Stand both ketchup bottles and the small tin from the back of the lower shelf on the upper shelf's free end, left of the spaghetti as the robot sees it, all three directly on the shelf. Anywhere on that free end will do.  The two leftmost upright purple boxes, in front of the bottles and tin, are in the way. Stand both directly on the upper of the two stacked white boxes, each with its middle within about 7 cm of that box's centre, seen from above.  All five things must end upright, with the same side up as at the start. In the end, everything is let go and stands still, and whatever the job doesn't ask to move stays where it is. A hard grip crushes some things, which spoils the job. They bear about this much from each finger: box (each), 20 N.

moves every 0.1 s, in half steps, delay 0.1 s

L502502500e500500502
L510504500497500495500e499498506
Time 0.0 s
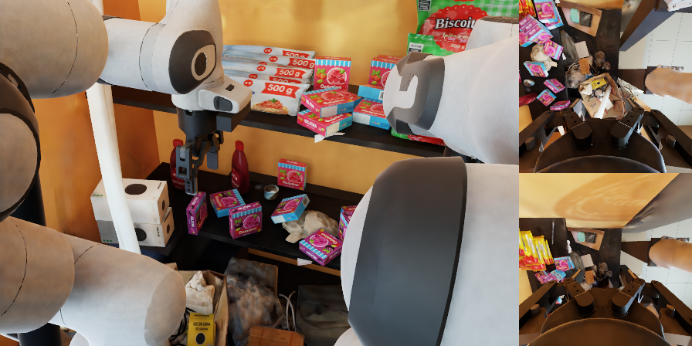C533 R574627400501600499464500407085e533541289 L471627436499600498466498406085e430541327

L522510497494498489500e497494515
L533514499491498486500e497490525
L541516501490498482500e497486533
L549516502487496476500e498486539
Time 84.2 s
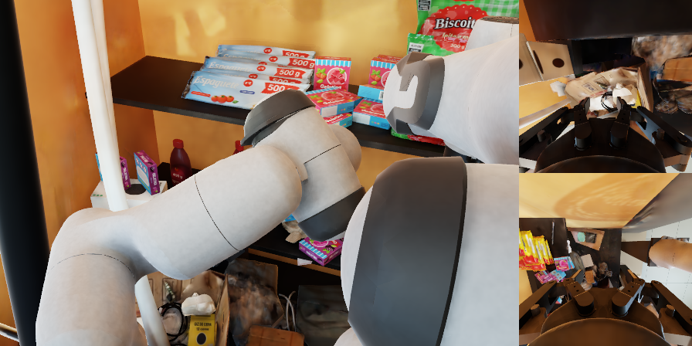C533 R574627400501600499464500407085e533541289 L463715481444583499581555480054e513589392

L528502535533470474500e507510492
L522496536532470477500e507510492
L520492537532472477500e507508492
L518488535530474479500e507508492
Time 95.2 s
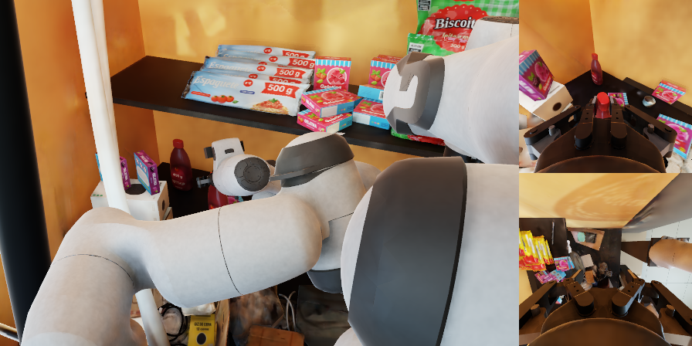C533 R574627400501600499464500407085e533541289 L466676515470556577593501536022e520599380

L450466484491506496490
L434452471487510497490
L422418460487516495490
L438402466490522494490e469408462
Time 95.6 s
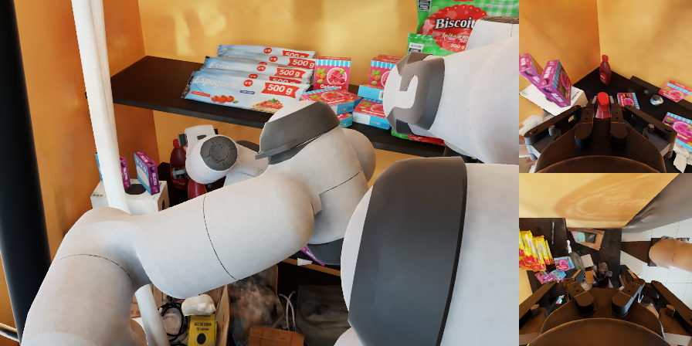C533 R574627400501600499464500407085e533541289 L450665510476564573595501531021e515584379

L472394473497526497490e474428444
L481396467500526500490
L486392472502522500490
L484388481504518499490
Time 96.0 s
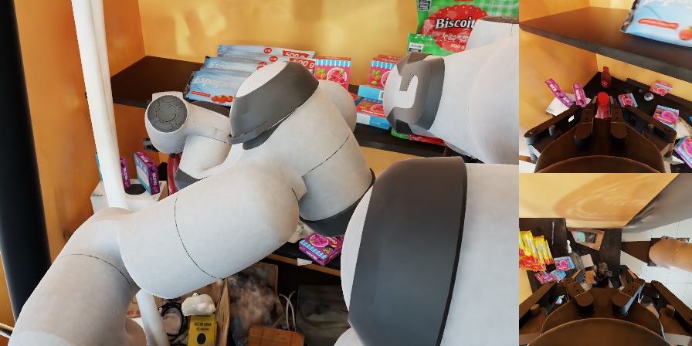C533 R574627400501600499464500407085e533541289 L444642505489564576599501513021e509569370

L485386487506512499490
L493388487508508500490
L498388492510504500490
L497386497510500500490
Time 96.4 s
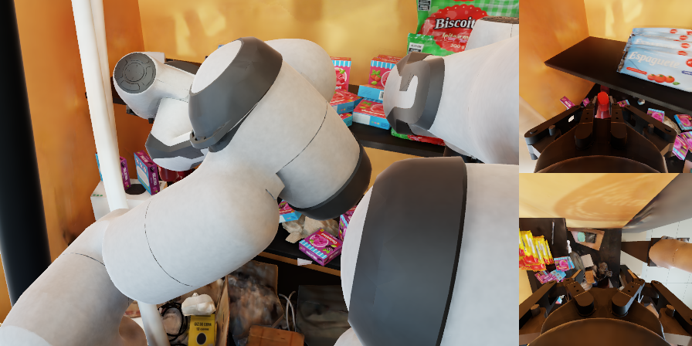C533 R574627400501600499464500407085e533541289 L441621503493560580600501508021e503560361

L498386500513494501490
L501384504515492501490e518522471
L500390518515488501490
L492394530515486501490
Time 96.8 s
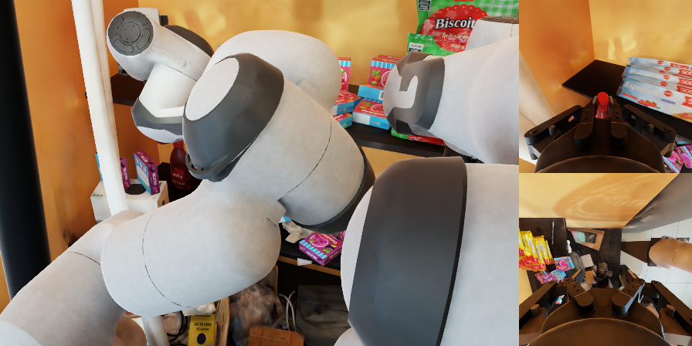C533 R574627400501600499464500407085e533541289 L440596504489551585599500513021e503560355

L474406559513482503490
L465418575513482503490
L466456579507484503490
L471480572504488501490
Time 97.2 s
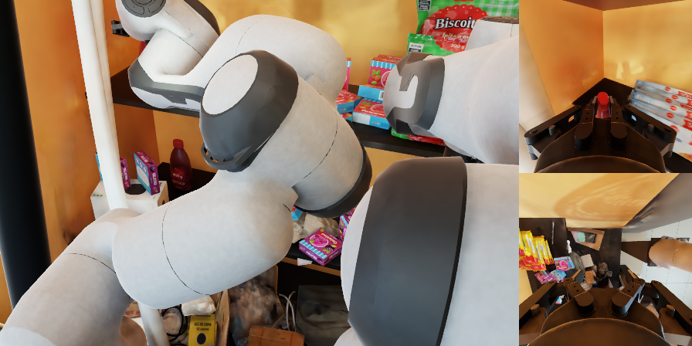C533 R574627400501600499464500407085e533541289 L433577517476542587596501526021e505562366

L475490565504490499490
L483490545504494501490
L482496549502494502490
L477504554500492500490
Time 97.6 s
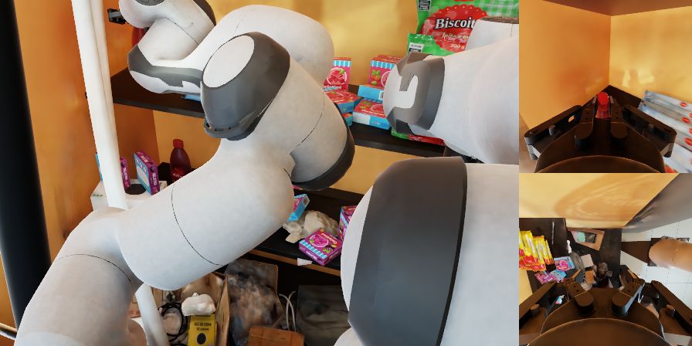C533 R574627400501600499464500407085e533541289 L428576527470540587595500532021e503563380

L470506570500492500490
L476500552502494500490
L482502547502494502490
L485508552502492502490
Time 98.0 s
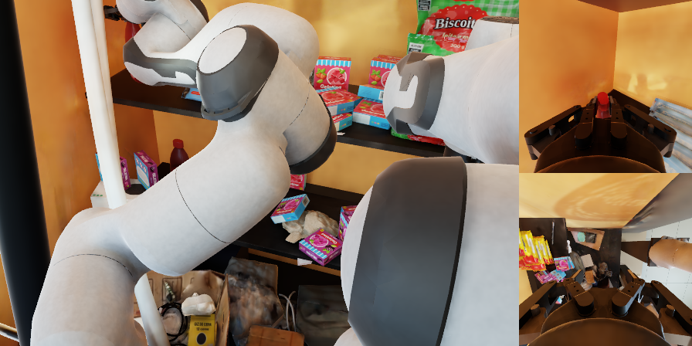C533 R574627400501600499464500407085e533541289 L422577537467540585593500536021e500565391

L470514568502490500490
L474508551500494500490
L481506545500496500490
L489508543502494500490
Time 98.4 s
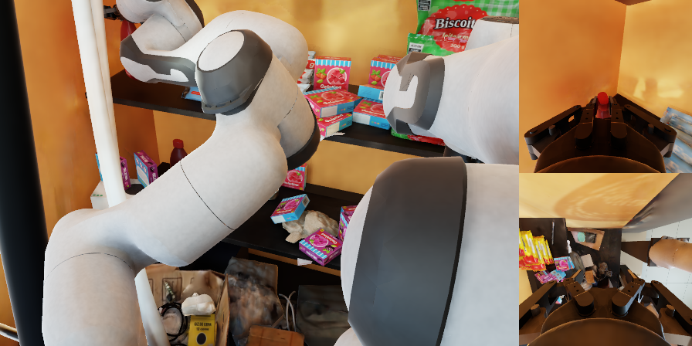C533 R574627400501600499464500407085e533541289 L417579549462539584591500542021e497572403

L478518552500492502490
L483512534
L493504524
L498506519502500498490
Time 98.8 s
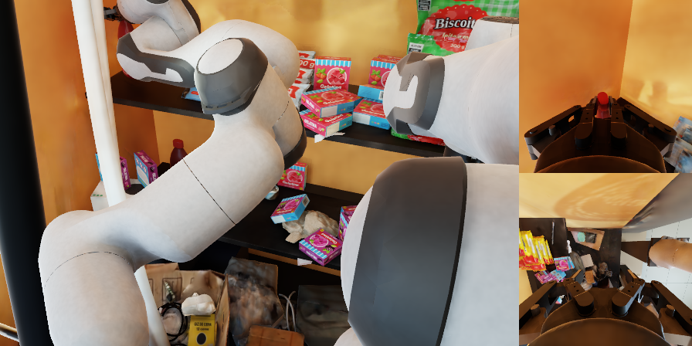C533 R574627400501600499464500407085e533541289 L414582556458539582589501545021e495576410

L491514523
L489512523500496500490
L496506517
L501508512
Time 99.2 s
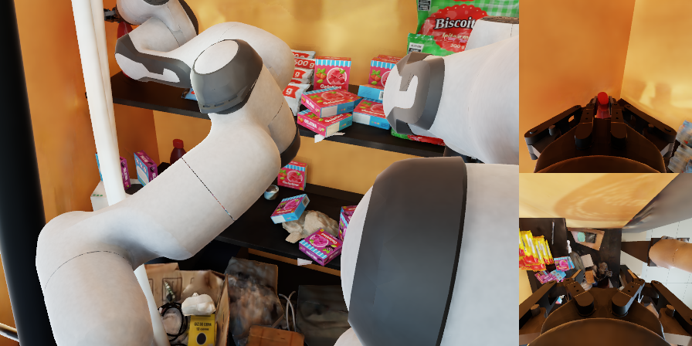C533 R574627400501600499464500407085e533541289 L412584559457539582589500546021e493578413

L498512509
L496514509
L498512511
L499508506
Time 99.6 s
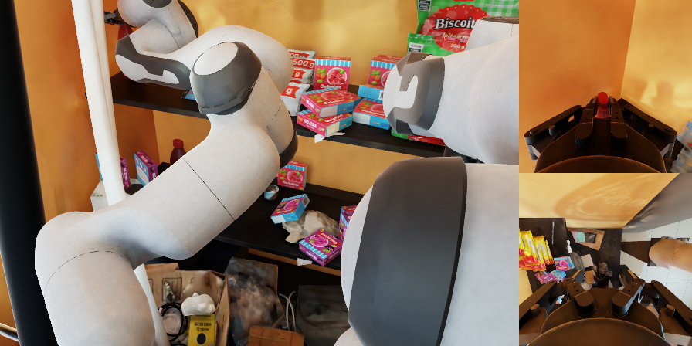C533 R574627400501600499464500407085e533541289 L411586561457539581588500547021e492579415

L499502504
hold
hold
hold
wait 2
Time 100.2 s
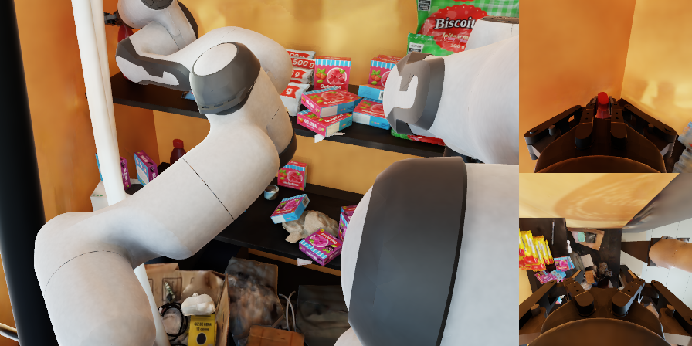C533 R574627400501600499464500407085e533541289 L411586561457539581589500546021e492580415

hold
hold
L502502500500498500540
L502500500500498500540
L502502498500498500539
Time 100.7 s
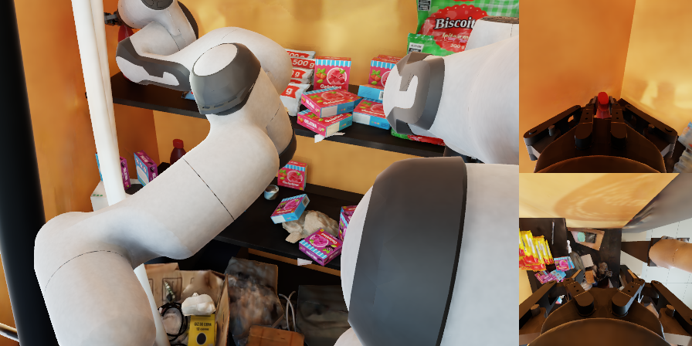C533 R574627400501600499464500407085e533541289 L411586562457538581588500547031e492580415

L500504498500500500531
L500504498500500500523
L502502500500500500515
L512492479500500500507
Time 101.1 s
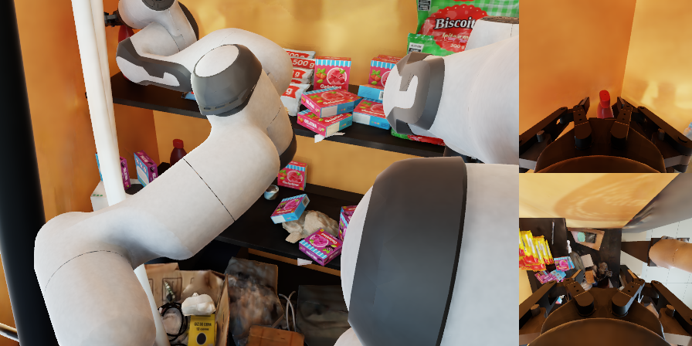C533 R574627400501600499464500407085e533541289 L411586562456539581588500547059e493580415

L522482458
L534482438498502498500
L535490433495504497500
L527496437
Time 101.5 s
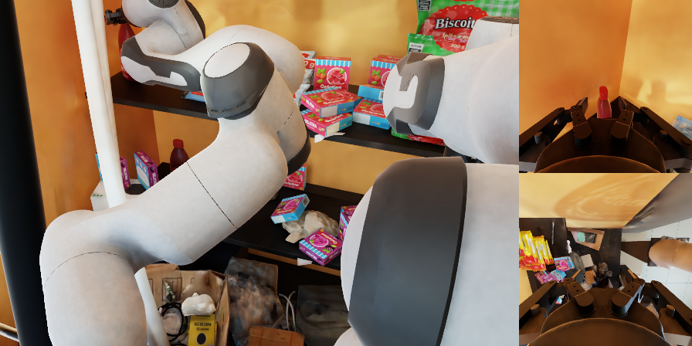C533 R574627400501600499464500407085e533541289 L416583553457539582589500546062e497577407

L527510443494506499500
L529528443491510498500
L528536441490512494500
L516520460495508497500
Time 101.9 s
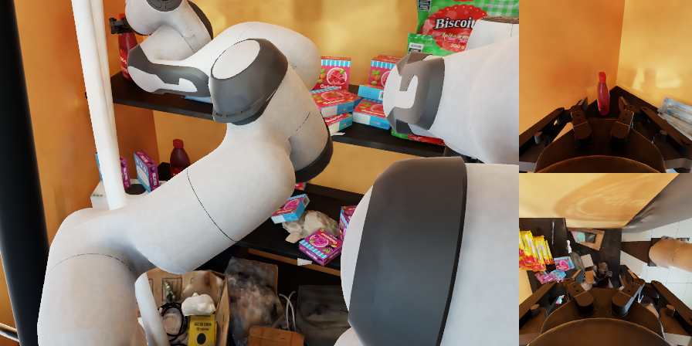C533 R574627400501600499464500407085e533541289 L423588539463545582591500541062e502571394

L519520463495508497500
L519532457493510497500
L526540441489512496500
L520522459493508497500
